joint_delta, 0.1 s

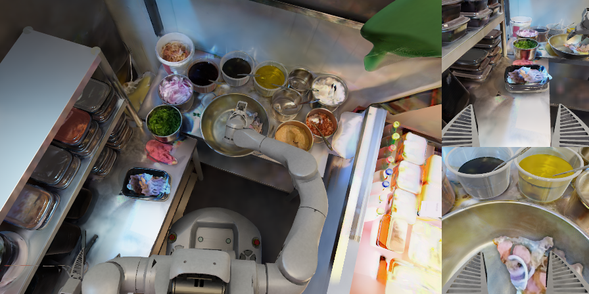R joints 28 -23 -112 -76 132 2 -56, 707 -114 88, 60 -14 -79, -22 -97 0, 93. L joints 170 -13 -36 -135 -40 -34 -44, 39 386 278, 82 -7 -57, -9 -100 0, 119. Camera 53 -45 1407, 34 2 -94, 5 -100 0

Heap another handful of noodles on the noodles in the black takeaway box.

R494510501529506493508501
